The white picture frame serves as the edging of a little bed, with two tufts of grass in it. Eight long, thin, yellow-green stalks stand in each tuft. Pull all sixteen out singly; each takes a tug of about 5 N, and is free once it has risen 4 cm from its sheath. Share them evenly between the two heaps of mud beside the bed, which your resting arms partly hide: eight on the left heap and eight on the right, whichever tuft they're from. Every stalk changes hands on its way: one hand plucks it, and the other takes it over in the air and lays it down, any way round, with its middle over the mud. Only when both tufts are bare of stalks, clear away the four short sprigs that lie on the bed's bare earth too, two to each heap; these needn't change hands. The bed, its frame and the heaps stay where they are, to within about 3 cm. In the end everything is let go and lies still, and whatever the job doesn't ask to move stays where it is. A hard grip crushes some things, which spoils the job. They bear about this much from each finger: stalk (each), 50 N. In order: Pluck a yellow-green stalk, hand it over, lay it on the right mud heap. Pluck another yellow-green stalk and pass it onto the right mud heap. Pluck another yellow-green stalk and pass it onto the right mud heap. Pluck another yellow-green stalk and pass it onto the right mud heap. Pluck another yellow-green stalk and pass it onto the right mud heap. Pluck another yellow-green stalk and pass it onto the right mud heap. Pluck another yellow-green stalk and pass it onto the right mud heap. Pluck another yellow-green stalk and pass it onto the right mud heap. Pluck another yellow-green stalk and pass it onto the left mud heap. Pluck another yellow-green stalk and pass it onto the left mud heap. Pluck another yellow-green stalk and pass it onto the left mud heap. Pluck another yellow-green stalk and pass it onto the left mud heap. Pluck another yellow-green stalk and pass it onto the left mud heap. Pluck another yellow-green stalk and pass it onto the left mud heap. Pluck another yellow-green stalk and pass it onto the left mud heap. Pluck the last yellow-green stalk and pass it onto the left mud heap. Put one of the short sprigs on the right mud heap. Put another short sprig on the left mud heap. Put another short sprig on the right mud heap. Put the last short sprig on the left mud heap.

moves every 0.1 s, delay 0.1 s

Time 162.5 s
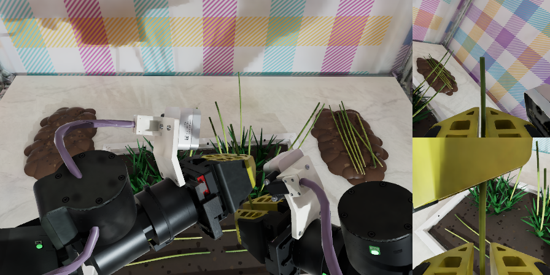C548 R515599305433540563572514568006 L519582313581502559549442435004

hold
hold
hold
hold
R500500499499501501490
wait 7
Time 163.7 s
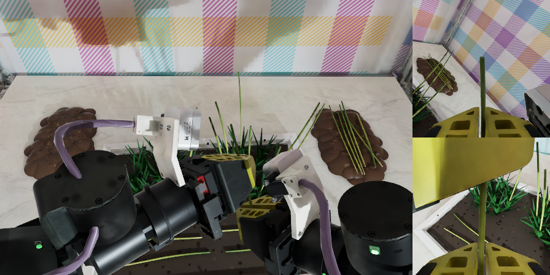C548 R515599305433540563572514568004 L519582313581502559549442435004

hold
L501500500500500500516
L500499500500500500516
L500500500500500500512
R501500501502499498497
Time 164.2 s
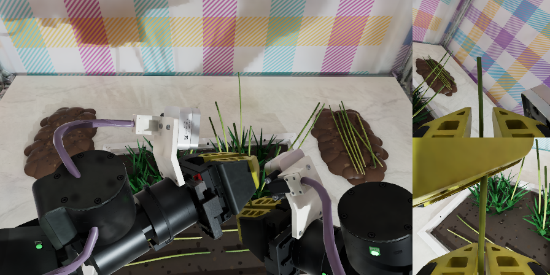C548 R514599304433540562572519566004 L519582313581502559549442435017

R501500501503499497497
R501500501503499497497
R513500509500501496497 L494502498501501502516
R526500517496503494497 L489503495503503504516
R548497526490506492497 L481509501506506507508
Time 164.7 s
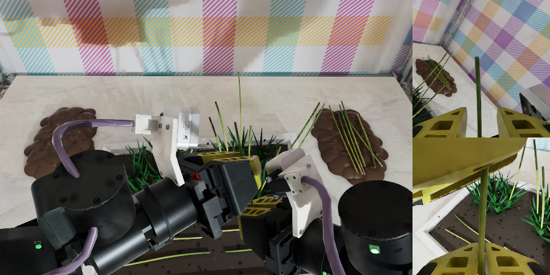C548 R518600308437542565576517563004 L518581312581500559548443434031

R561491527486506492497 L476518509509508510500
R567485524484504492497 L476530521510510513500
R566489517481501492497 L480535525511514515500
R560500516478498491497 L483532526512517514500
R555510520475497491497 L486532525513519513500
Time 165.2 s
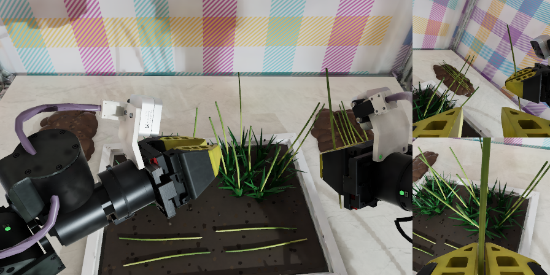C548 R550593327459557571591516539004 L505587324583503556552457426032

R547523527473498492497 L487533523513520513500
R542527533474499493497 L487530522514520512500
R534532540476501494497 L486525524515520511500
R530533547479504493497 L487519527516520510500
R526539552480506493497 L489514528517520509500
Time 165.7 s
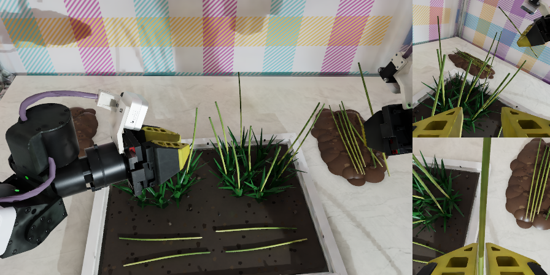C548 R569604344472580553595516527004 L496601337589512545546471416032

R526543555481509491497 L491516526517519510500
R527547556481512490497 L497520520515518509500
R527550555480514490497 L502525515511516509500
R523555544480514490497 L507526508506513508500
R519559532479514490497 L510525504502510507500
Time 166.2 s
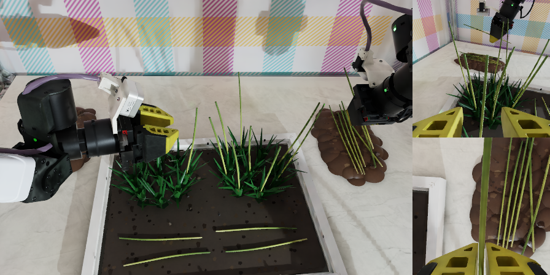C548 R579625374489593535599508512004 L492605349594513532532497405032

R513553511481513492497 L507520501499507505500
R508545500484511494497 L505516500496505504500
R503527492488507496497 L503515499494504503500
R501513493492504498497 L503514499494504503500
R500506494494503499497 L502514499493503502500
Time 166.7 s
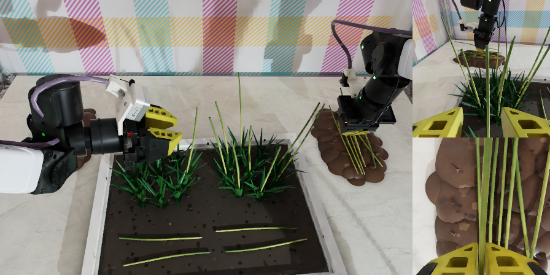C548 R582640380499597524600501501004 L493607349594514529529503404032

R499506493494502500497 L502514500493503502500
R499506492494502500497 L502513499493502502500
R498506492494502500497 L501510499494502501500
R498507493494501500497 L500505498497501501500
R498507493494500501497 L500502499
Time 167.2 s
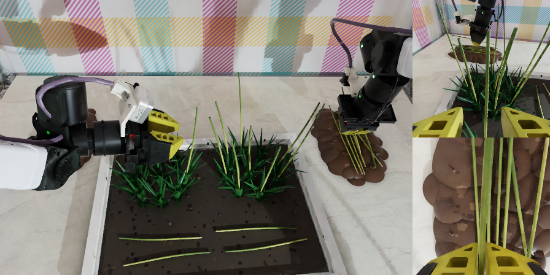C548 R582640379500597522600500499004 L494610349595518526527498404032

R500505494496500501497
R500502496
hold
hold
hold
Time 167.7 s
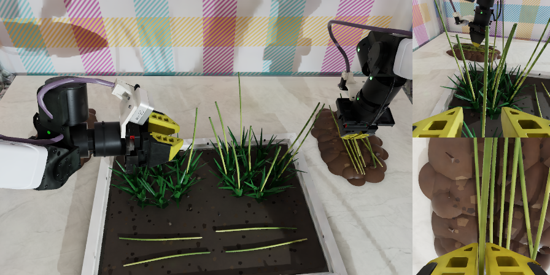C548 R582641378500598518600500499004 L494611349595518526527497404032

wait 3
L506500502
L511501503
L517502505
L521504506
R500503500 L521503508
R500507500 L520502509502497499500
R500512500 L516500510502497499500
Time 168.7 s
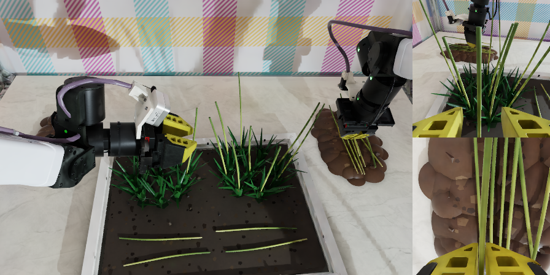C548 R582641378500598518600500499004 L500612349596519523523498403032

R500516499 L513499510502496499500
R500517500 L508498508502496499491
R500517502 L505497507501496499491
R500514503 L503498506501497499482
R500512503 L503498506500497499484
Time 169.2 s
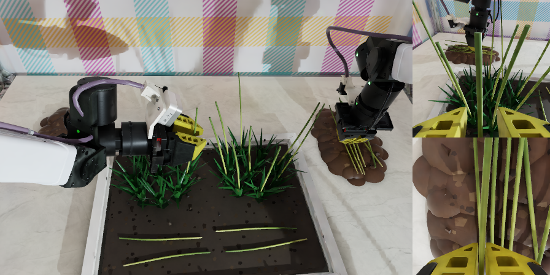C548 R582644377500598518600500499004 L504613350595519523524499403019

R500511502 L503498505500497499487
R500511501 L502499504500497499495
R500511501 L502499503
R500511501 L501498504
R500509501 L500498503
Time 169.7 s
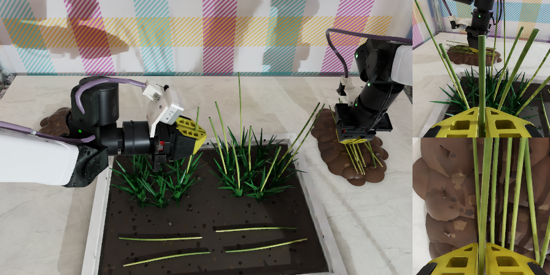C548 R582645377500598518600500499004 L504613351595519525526498403004

R499506501 L500499502
R499505501500500500517 L500499501502500500496
R500505500500500500517
R499505500500500500512
R495505500
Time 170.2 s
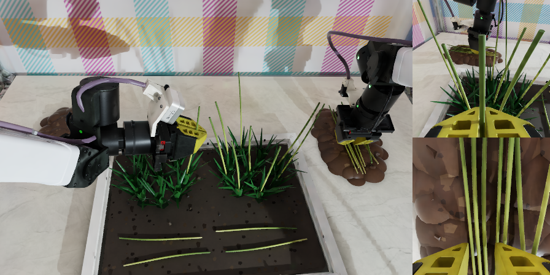C548 R584646377502598518600499498019 L505613352595518525526497404003

R495504500
R495504500
R494490499503497503500 L501482501508501497498
R494476499506495504500 L503466502513502495498
R490451487511490508500 L505447502514502494498
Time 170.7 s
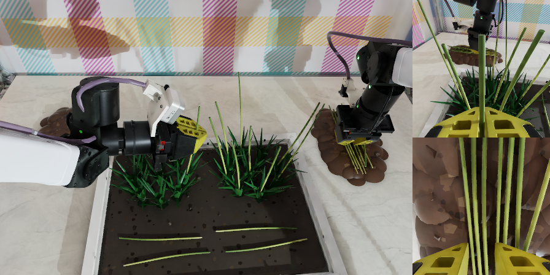C548 R584646377502598519600499498019 L505613352595518525526498404003

R486427476517486511500 L507428502515502494498
R480412458522483512521 L507411500513501493498
R479404451527483512521 L505396497513500493498
R474413445528483512510 L496407478504495489498
R470426442527483512500 L487441458487490489498
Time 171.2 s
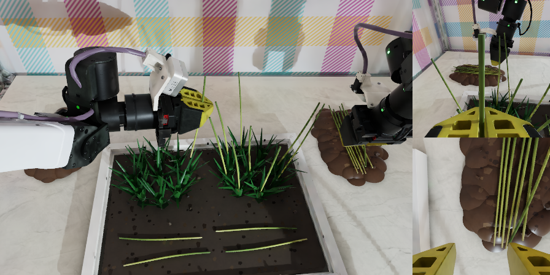C548 R578627361487594532599510513039 L507593353596510527526508404003

R463438440525483512500 L496484442470488488498
R458443439525483512500 L508506439462486487498
R451446440526482512500 L518508441460483486498
R445449439526482512500 L518503445461480485498
R441454439525482512500 L513499453464478485498
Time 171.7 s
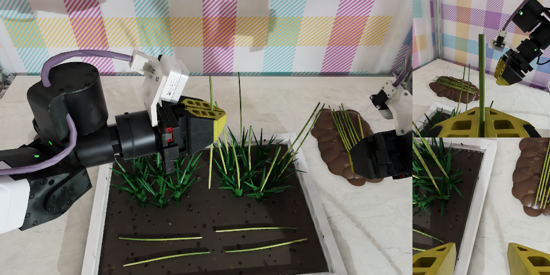C548 R563608331465578553592516537039 L515581326593503537536477410003

R441458439524484513500 L509503460465478486498
R442461439523486514500 L502511474469479490498
R446463440522489514500 L497518484473482494498
R455464447521494513500 L490520497480485498498
R463464456520500514500 L487518502485489501498
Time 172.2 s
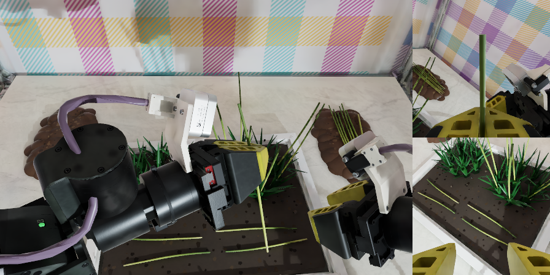C548 R538600303440560553573514567039 L522578312587500550543449425003

R478466475517507513500 L487516502490493502498
R489468490514512514500 L488515499492496503498
R504469509511517514500 L490513496493499502498
R508472514508516512500 L491513495494500503498
R510475514505513511500 L494511495495500503498
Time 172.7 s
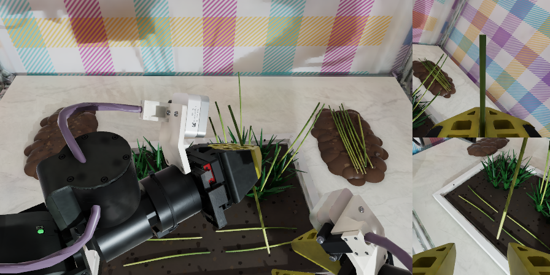C548 R526596288431548554565508576039 L520579314582503556548444433003

R508478511504509510500 L497510497496500503498
R506479507504506509500 L499509498497501502498
R505480505503505509500 L500506499
R505482504503504508500 L500502500
R503486502502502506500 L500498500
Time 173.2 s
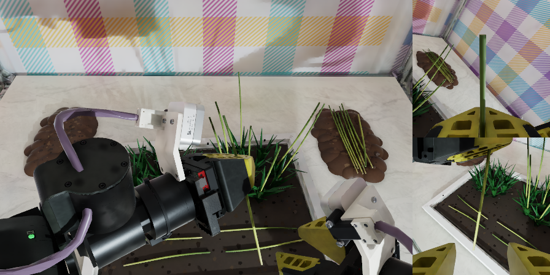C548 R527593291434544562571508570039 L519583313582508556550442436003

R502490500501500504500 L500497501
R500495499 L500497500
R500496499 L500497500
R499497499 L501497499
R499497499 L501498499
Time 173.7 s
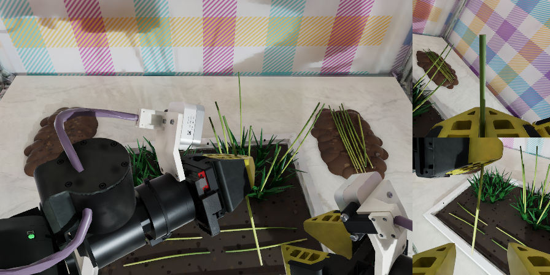C548 R528591292434540563572511569039 L519583313582508556550442436003

R499497499 L501497499
R499497498 L500498500
R499497498 L500498500
R499497498 L500498500
R499499499 L500498500
L500498500
